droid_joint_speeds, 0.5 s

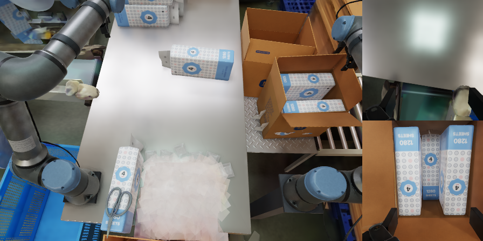R joints -92 -93 -96 -82 90 -95, 505 -623 588, -1 1 -100, 100 5 -1, 88. L joints 71 -67 71 -94 -90 62, 662 393 595, 0 0 -100, -99 -15 0, 88. Camera -201 27 1415, 44 2 -90, 3 -100 -1

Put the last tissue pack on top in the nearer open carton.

[0.07, -0.06, 0.07, 0.00, 0.00, 0.09, 0.00, -0.01, 0.00, 0.01, -0.01, 0.00, 0.00, 0.00]
